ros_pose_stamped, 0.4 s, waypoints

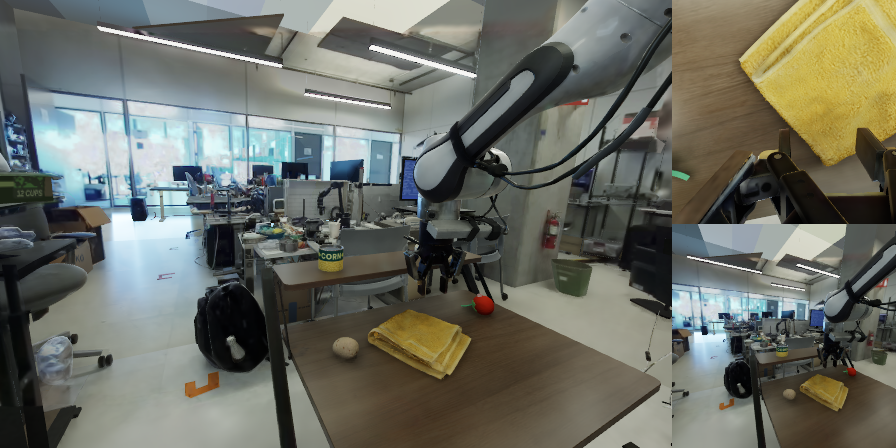R 720 62 110, -2 -3 -100, 21 98 -3, 52. Camera 263 511 367, 90 -39 -18, -39 -92 3
pose: {position: {x: 0.7200, y: 0.0622, z: 0.1096}, orientation: {x: -0.107, y: -0.994, z: 0.016, w: 0.006}}
gripper: {position: 0.0522}

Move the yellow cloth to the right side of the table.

pose: {position: {x: 0.7075, y: 0.1025, z: 0.1134}, orientation: {x: -0.231, y: -0.973, z: 0.004, w: 0.002}}
gripper: {position: 0.0518}
